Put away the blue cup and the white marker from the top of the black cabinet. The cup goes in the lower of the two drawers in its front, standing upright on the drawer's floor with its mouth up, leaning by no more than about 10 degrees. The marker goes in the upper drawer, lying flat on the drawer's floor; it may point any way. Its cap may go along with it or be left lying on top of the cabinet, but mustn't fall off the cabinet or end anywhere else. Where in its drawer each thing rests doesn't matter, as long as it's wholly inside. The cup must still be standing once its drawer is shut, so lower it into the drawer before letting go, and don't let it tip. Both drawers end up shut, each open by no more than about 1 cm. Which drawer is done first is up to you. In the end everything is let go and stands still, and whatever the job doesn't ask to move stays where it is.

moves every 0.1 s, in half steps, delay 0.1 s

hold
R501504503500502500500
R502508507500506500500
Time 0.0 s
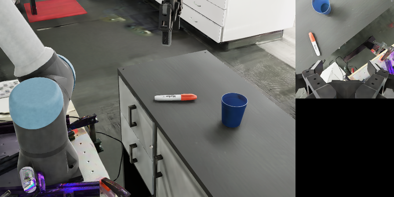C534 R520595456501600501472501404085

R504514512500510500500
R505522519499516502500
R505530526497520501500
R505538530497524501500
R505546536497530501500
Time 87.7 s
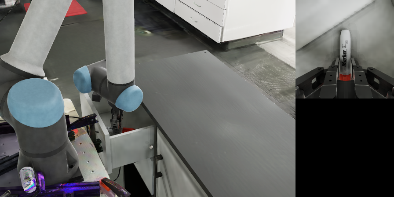C534 R479705507493600501515500599020

R502512501
R502510501
R502506501500500500516
R502504501500500500516
R502504501500500500516
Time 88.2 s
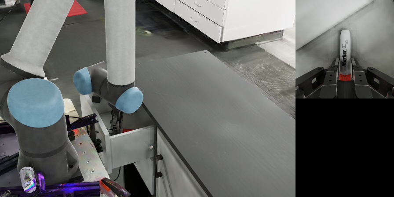C534 R479707507493600501515500599020

R502502501500500500516
R502502501500500500508
hold
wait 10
R498460499498492499500
R496422499498484499500
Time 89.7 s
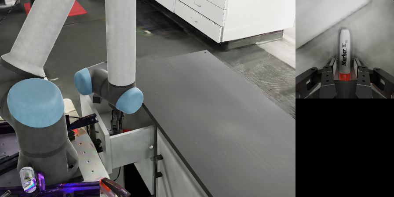C534 R480707507493600501515500599035

R494384498499478497500
R493360497499472497500
R490346494499468497500
R486342492499466497500
R479342488499462497483
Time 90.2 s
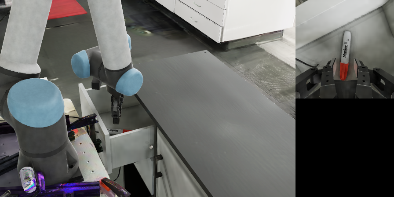C534 R479688506494600500502500600035

R476344484500458496483
R467364481501458496473
R462384476501458496474
R458418475501466498489
R455448474501472498491
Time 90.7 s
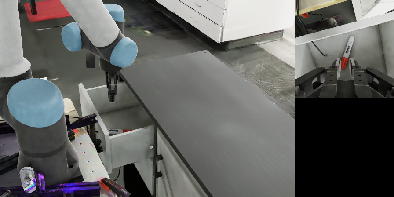C534 R475667504496600499482501598009

R454470475500478500500
R454484475500482500500
R462492481500488500500
R462498481500490500500
R462502481500490500500
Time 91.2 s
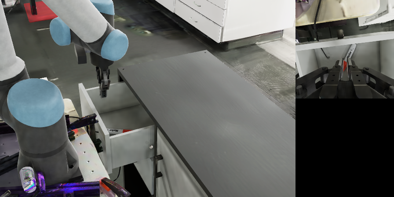C534 R469664500496600498472500596009

R461504478500490500500
R457506477500490500500
R456506476500488500500
R456508476500488500500
R456508476500488500500
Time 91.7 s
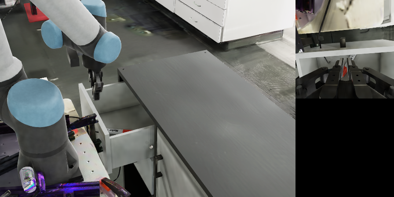C534 R463665497496600498468501595009

R459508478500490500500
R459510478500490500500
R459512479502490501500
R462514481502490501500
R469524486502492501500
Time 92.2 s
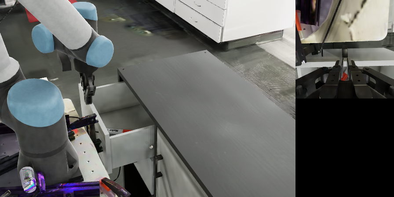C534 R457666493496600498463501593009

R478532489500494500500
R485540494
R489540496
R496542499
R502542501501498498500
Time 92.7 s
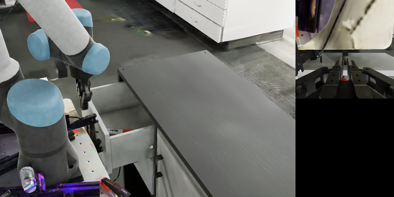C534 R455671492496600498461500592009

R504536501
R515526506502500494500
R524516509503500493500
R533510515504500491500
R540506518504500491500
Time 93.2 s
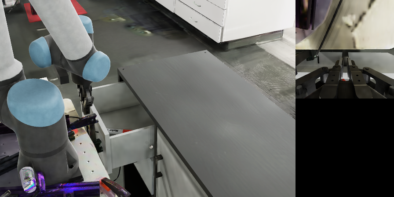C534 R457675493499600499461500592009

R544502519504500489500
R546502520506500490500
R538500517506500491500
R540500518506500491500
R540500518504500489500
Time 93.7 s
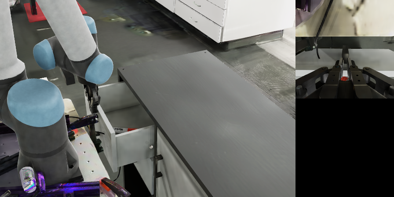C534 R463676496504600501461500592009

R544500519504500489500
R548500521505500487500
R550500522505500487500
R550500522505500487500
R550500522505500487500
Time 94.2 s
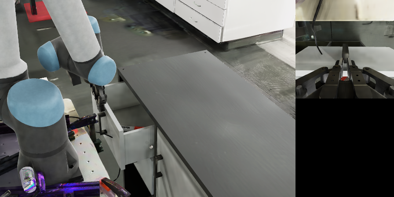C534 R469676498509599504461500592009

R546500520504500489500
R547498523504500489500
R547498523504500489500
R549498523506500490500
R549500523507500488500
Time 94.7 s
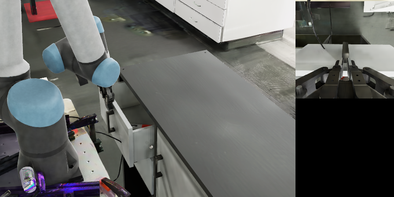C534 R476676501515599506461501592009

R548500521506500490500
R544500519504500489500
R540500518504500489500
R537500516504500491500
R535498516504500491500
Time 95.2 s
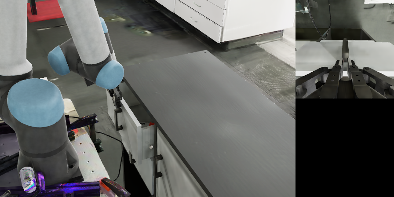C534 R482676504520598508461500592009

R531498514503500493500
R527498513503500493500
R525500512502500494500
R523500511502500494500
R522500511502500494500
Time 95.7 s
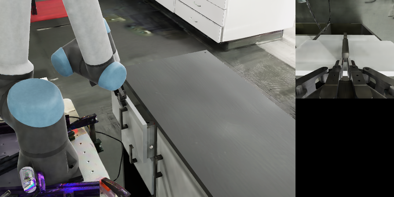C534 R486676505524597510461500592009

R520500510
R518500509502500494500
R516500508
R516500508
R514498508503500497500
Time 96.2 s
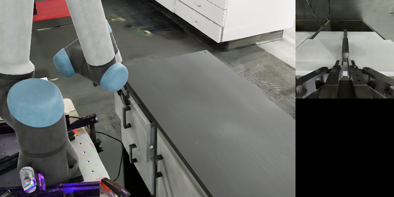C534 R488676506526596510461501592009

R512498507
R512498507
R510500506501500496500
R510500506
R510500506
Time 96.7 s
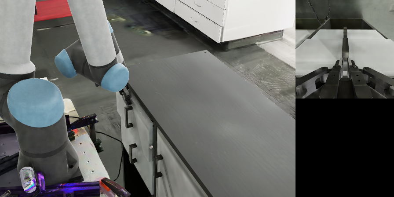C534 R490676507527596511461500592009

R510500506
R509500506501500496500
R509500506
R509500506
R509500506
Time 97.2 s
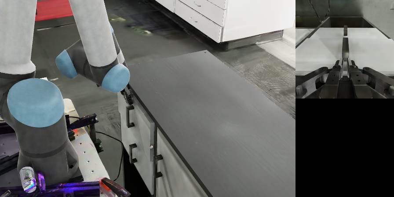C534 R491676508528595512461501592009

R509500506503498497500
R509500506
R507500505
R503500503
hold
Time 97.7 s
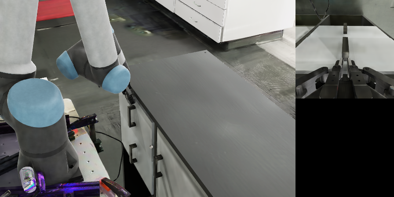C534 R492676508530595513460500592009

hold
hold
R488484497498500506500
R476468491493500512500
R470450488492502516511
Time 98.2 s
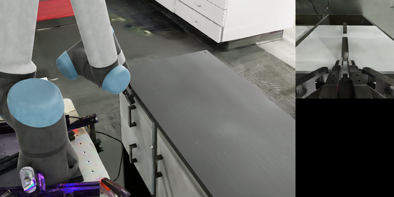C534 R492675508529595513460500592009

R468436488491502518511
R472418489492500520533
R474404490491500522532
R476392491491500522540
R478384491491500522540
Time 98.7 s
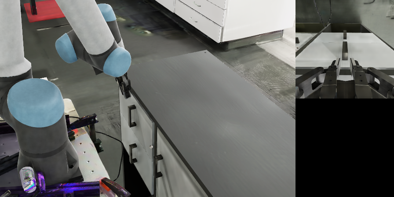C534 R487664506519598508460500592035

R478380491491500524540
R480378492489500523540
R483406493491500518528
R490434494496500511524
R493460495498500506510
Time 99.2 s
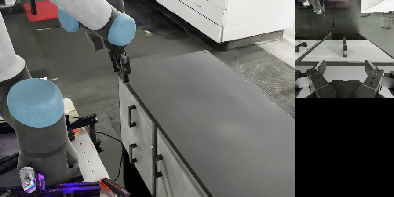C534 R485649505507600503460500592082

R496478499
R498488499
R500492500
R500494500
hold
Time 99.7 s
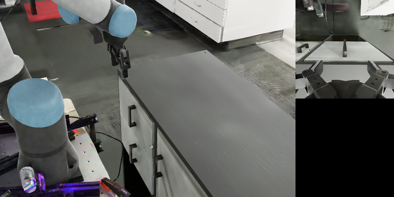C534 R484646505506600503460500592085

hold
hold
hold
hold
hold
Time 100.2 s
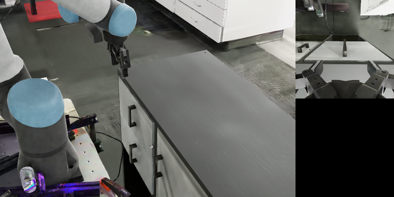C534 R484645505506600503460500592085

hold
hold
hold
hold
hold
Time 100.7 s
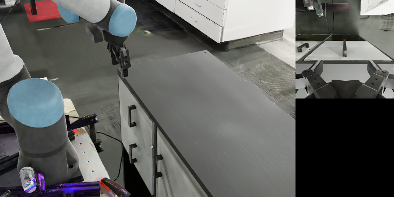C534 R484645505507600503460500592085

hold
hold
hold
hold
hold
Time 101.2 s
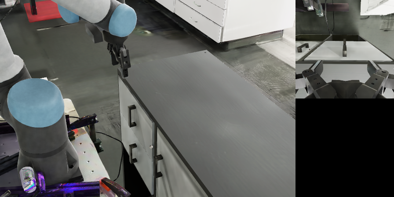C534 R484646505506600503460500592085

done
